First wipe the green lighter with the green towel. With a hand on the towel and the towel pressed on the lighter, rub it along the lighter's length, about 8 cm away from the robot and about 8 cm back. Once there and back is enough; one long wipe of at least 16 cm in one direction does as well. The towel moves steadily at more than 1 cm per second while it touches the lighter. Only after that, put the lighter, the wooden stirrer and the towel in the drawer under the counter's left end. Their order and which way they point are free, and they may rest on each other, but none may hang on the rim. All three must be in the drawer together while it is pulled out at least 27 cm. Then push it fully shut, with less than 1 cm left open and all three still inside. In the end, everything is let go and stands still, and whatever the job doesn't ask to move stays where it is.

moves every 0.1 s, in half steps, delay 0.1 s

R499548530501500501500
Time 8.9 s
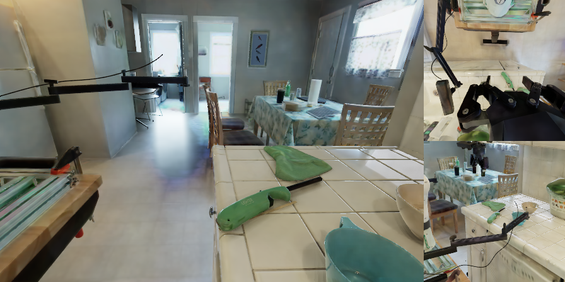C521 R483484307495600501498499600088e368399305

R499596559506500503500
R498638586507500504492
R497660602509500505492
R497666605509502505489
R497664605510502504495
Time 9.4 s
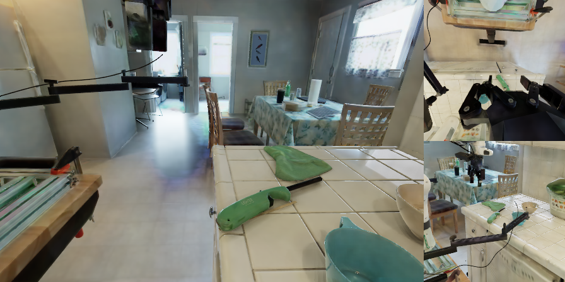C521 R483502318493600504496496600079e374397305

R499662603510504504492
R499660603510504504500
R500660605509504505493
R502662606509504505500
R509664604509504505493
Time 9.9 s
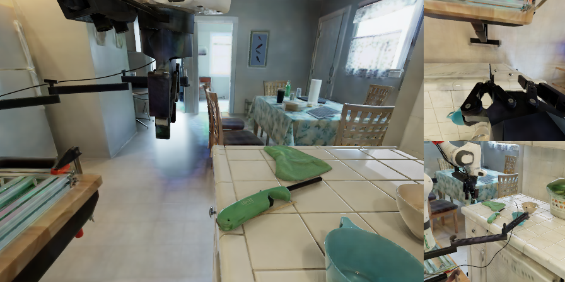C521 R482531336492599509495490599068e395395309

R514668601509504505495
R524646586498502487500
R535622571488498469500
R536602561480498454500
R533586556477496445500
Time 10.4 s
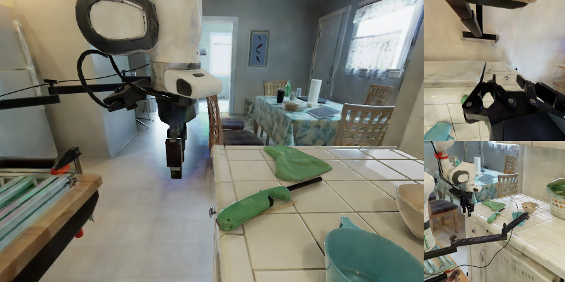C521 R484558351499600508494492600062e421401320

R531580549476498441500e486584718
R535580544473496436500e434618771
R548584545468494426500e384664809
R561588546464494416500e331716827
R572584543459492406500e277764820
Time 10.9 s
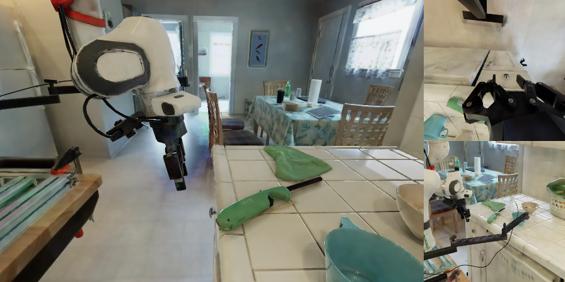C521 R484571358521598497493505600062e423412343

R586576546458488399500e227810787
R591558550466486413500e260778719
R588542550477486431500e315732647
R575524535487488452500
R560510515495494473500
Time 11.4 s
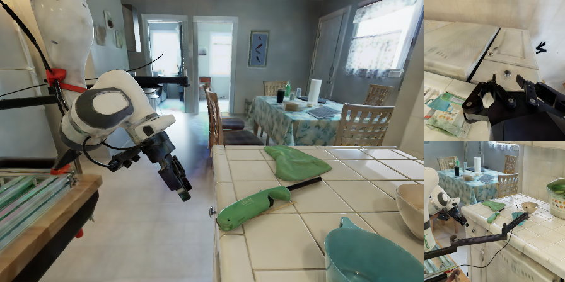C521 R488583363555581481494526596062e395442379

R550496503500500486500
R537488502503502494500
R521488506
R513492507
R506494505
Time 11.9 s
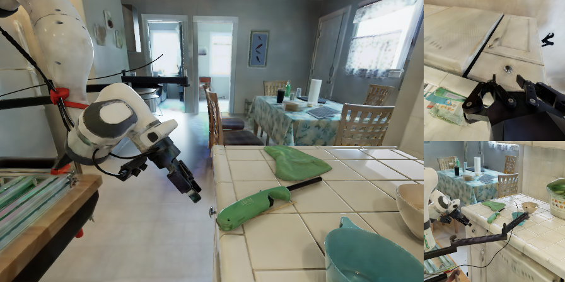C521 R495584364562576481495528596062e389454384

R502496504
R499498501
R496498502
R496498502
R496498502
R496498499
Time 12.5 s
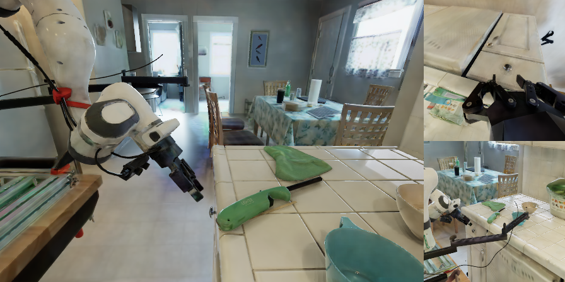C521 R496583365563576482496527596062e390454383

R497500497
R496500496
R496502496
R496502496
R496502496
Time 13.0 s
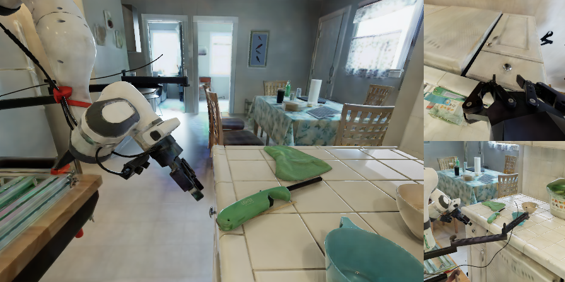C521 R496583365562576482495527596062e391453383

R494502497
R496502499
hold
hold
hold
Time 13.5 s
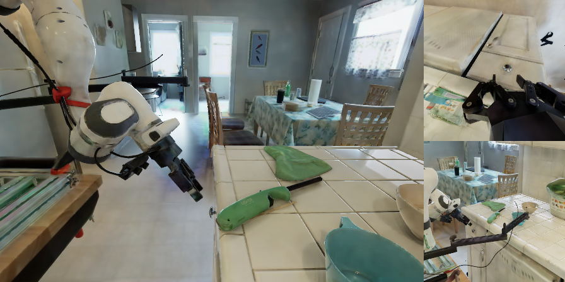C521 R495584364562576482495527596062e391453383

hold
R513524501
R527550503
R541574506499500499493
R555590508500500497493
R561584502
R558576497497498494500
R544556497497496494500
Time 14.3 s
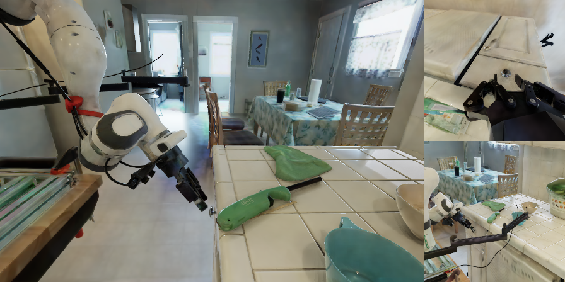C521 R499592365560578481497527596055e397459385

R531540502500496494500
R520528505500496494460
R514520505500496494460
R511518503500496497460
R510516501500496497460
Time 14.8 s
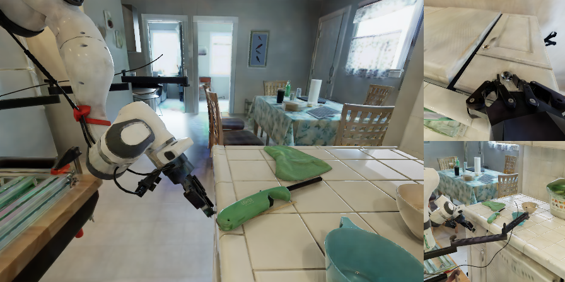C521 R502596365561577481496527596037e400464386

R511516494498498496468
R513516493498498496470
R513516493498498496470
R513516493498498496470
R513516493
R513516493
R513516493
R513516493
R469516490499500504490
R425516489498504514490
R381516486498506523490
R340516483497508530490
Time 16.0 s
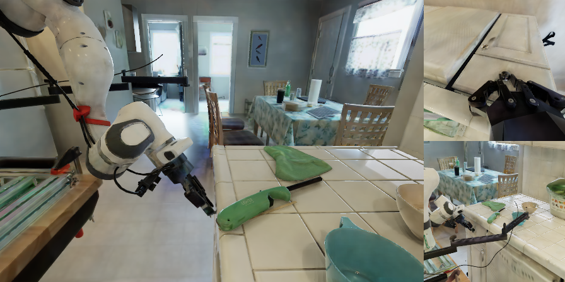C521 R501596366561577481496527596030e400463385

R307516483495510537490
R290518481496512543490
R284518481494514544490
R284518481496516545490
R331518481494514536490
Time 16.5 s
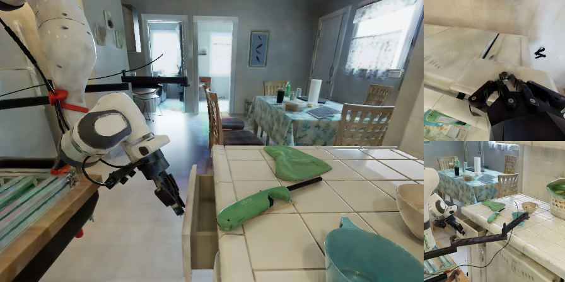C521 R479596365549585480494526596030e395452383

R376518482494510527490
R419518484493508519522
R446520485493506513522
R460520484493506510523
R474512489497506506515
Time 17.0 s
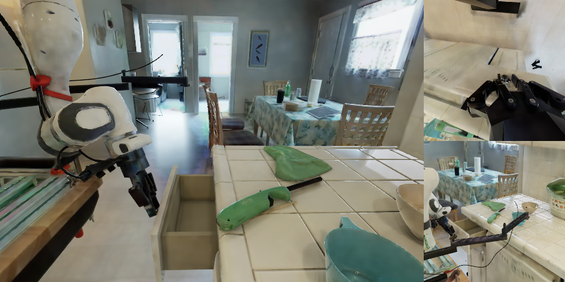C521 R462598364537590478494526596042e394443380

R493504493499504501506
R501498496
R506496497
R506496497
R507496498
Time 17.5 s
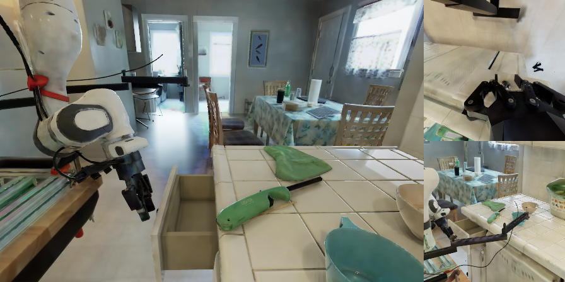C521 R459599363535591476496527596052e394443380

R506496500
R503496500
hold
R500444500507500507500
R501390501515502514500
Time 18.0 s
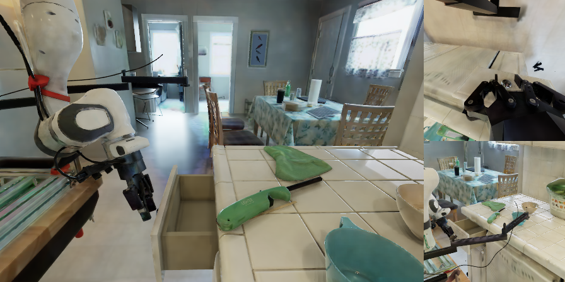C521 R461599363535590476496527596052e394441378

R501340501522502518500
R494306503526502525500
R528344505531502532500
R558394508534500534500
R598452513536498534500e692422337
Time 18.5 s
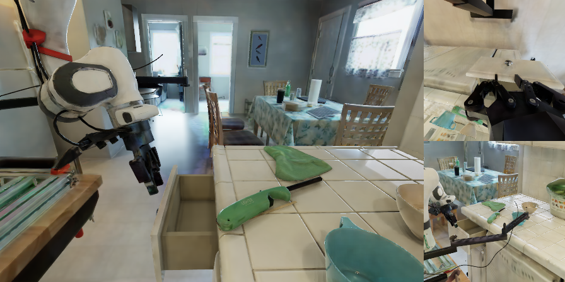C521 R467576363529594484498517598052e402420363

R643486511535498530500e712472354
R629534512527498520500e693522410
R604574518520496514500e671562458
R571612521513496510500e653594501
R539642523507494504500
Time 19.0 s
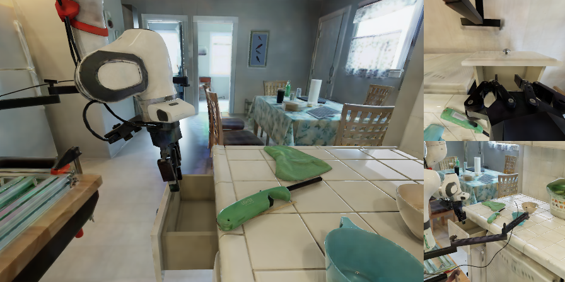C521 R482575362515599498498502600052e428413344

R515624525503494500500
R501592525
R502554524
R508524521
R509510517
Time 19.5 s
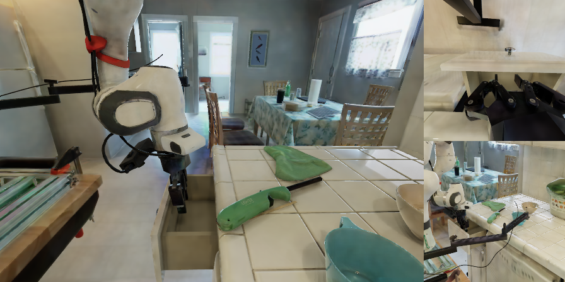C521 R484591362512599499496501600052e442426348

R508506515
R505508510
R502510504
R501508499
R500506497
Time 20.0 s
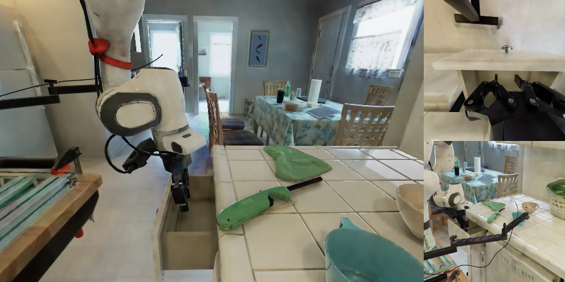C521 R485591365514599501496500600052e443427349

hold
hold
hold
R483498500500500503500
R466498498500500506500
R450498497499500510500
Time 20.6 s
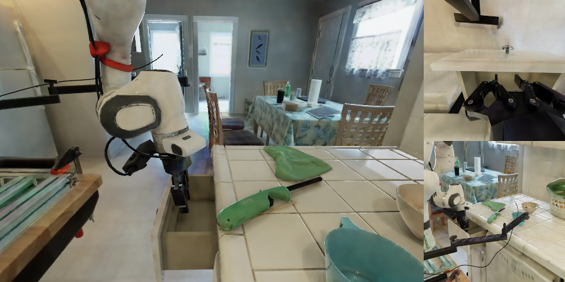C521 R484592365514599501495500600052e443428349

R438496493499502513500
R426494488499502513500
R416490487499502513500
R388488485499502516500
R361488484499502516500
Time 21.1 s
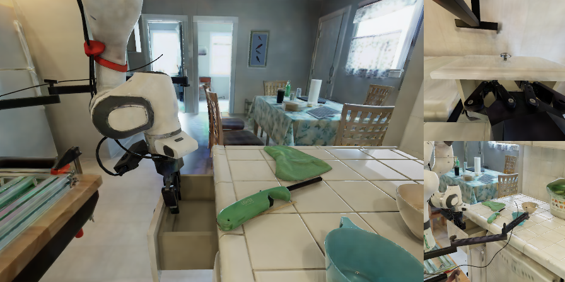C521 R477593365510600501495499600052e443427349

R342488483498502517500
R333486482496502516500
R342486480498502514500
R358484481497504511500
R382484482496504507500
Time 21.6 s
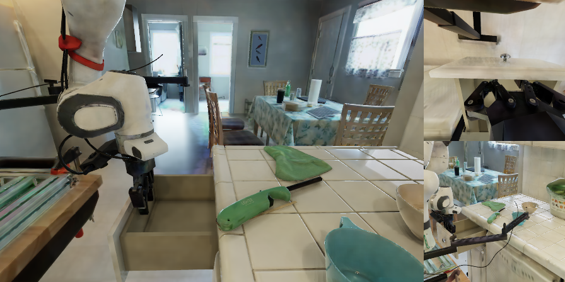C521 R456594365503600502494498600052e441426350

R402482482496504504500
R432482485
R453484486
R490456488
R518426490
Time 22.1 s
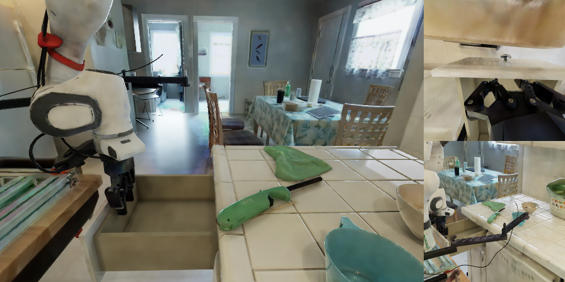C521 R444594364501600501494499600052e437425352

R549380492
R573340492
R592314490
R593304489
R596318492502490504500
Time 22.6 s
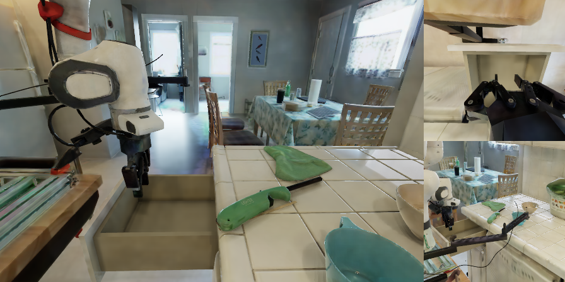C521 R458577364501600500496500600052e428411341

R602338491503482506500
R621366491503474506500
R642390486503468506500
R659414483502466504495
R669432484502466504495
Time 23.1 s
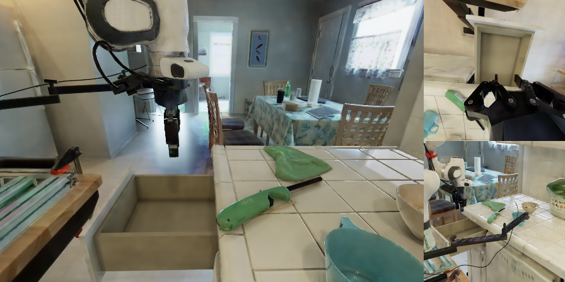C521 R482550365501600504484496599051e416399323

R675456489500470506500
R681478495499476507500
R687500497497478506500
R694514499496480507500
R698522500496482507500
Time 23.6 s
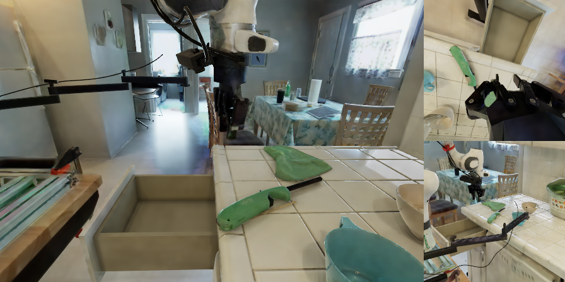C521 R514540364500600508467493594047e426404325

R701524503497482509500
R704524505499482507500
R705522507499482507500
R690520506500482506500
R676518506500482506500
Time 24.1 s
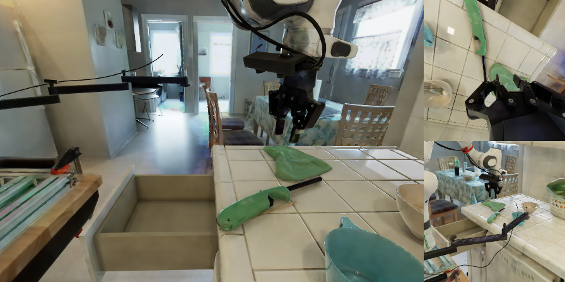C521 R549541364498600508456492589047e447420332

R637516506500488506500
R606514504497494506500
R565510504497498506500
R538506503
R518502501
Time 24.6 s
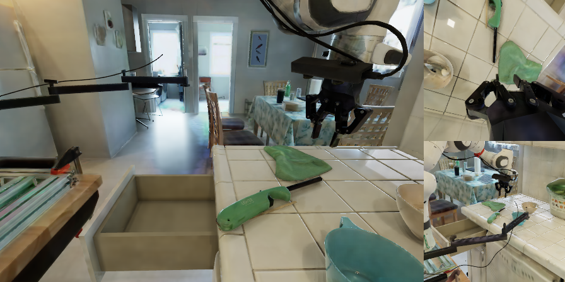C521 R570544364496600509450490586047e461438332

R508498497
R504494493
R501494490
R501496490
R501500493
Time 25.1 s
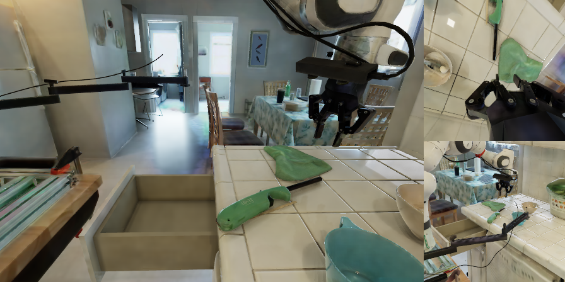C521 R571544365495599509450490586047e463441333

R500502494
R500502497
hold
hold
hold
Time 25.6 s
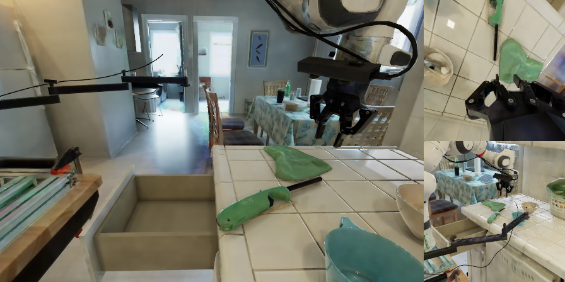C521 R571544365494599509450489586047e463442332

hold
R498542490497502497500
R498584484499504499500
R498604487
R501608490
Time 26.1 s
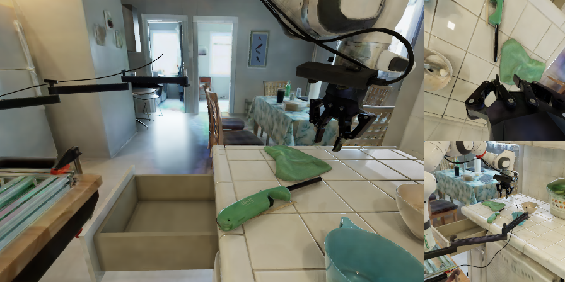C521 R571549364494599508452490587047e464444333

R504584496
R504558501
R507534504504502496500
R510522507504502496500
R510518507504502496500
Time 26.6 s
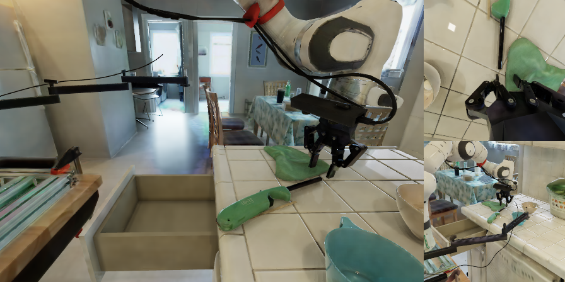C521 R570563362493600506452492587047e466450334

R510520507504502496500
R511526505504502496500
R511532505504502496500
R511526505505502494476
R510524504504502496476
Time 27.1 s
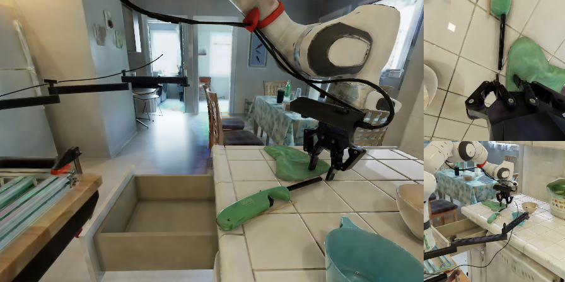C521 R570565362493600506452492588045e467452334

R509526503504502496460
R507530498504502496466
R505532494503502497476
R503534494503502497485
R500534500503500497492
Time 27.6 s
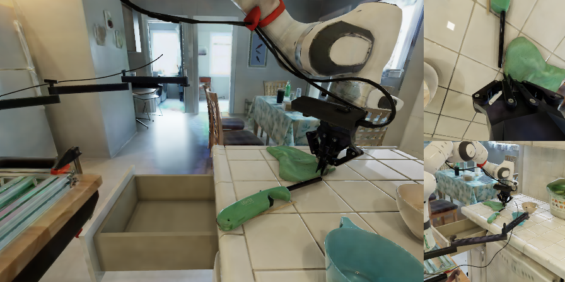C521 R571564363494600507453491588009e467452333

R500532500503500497492
R500512500503500497492
R500492500
R500478500
R500464500
R499466499
R496470499
R493480496
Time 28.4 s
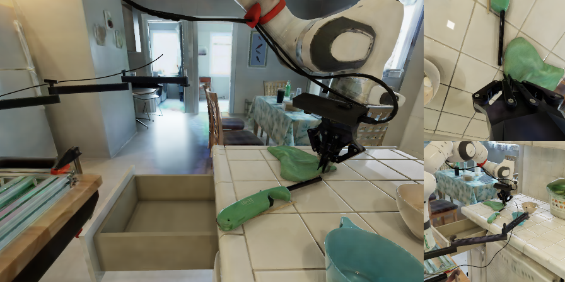C521 R572562363495600507453492588009e467451333

R490486496
R489490495
R489490495
R489490495
R489490495
R490494496
